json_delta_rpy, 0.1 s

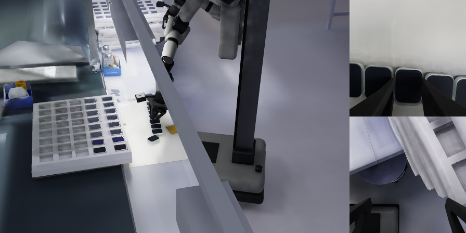R 433 -307 145, 50 -1 -86, 0 -100 2, 89. L 302 553 30, 28 17 -94, 45 -90 -3, 32. Base. Camera -114 2149 1079, 17 -83 -53, -98 -20 0

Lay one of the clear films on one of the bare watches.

{"left": {"grip": 0.50}}
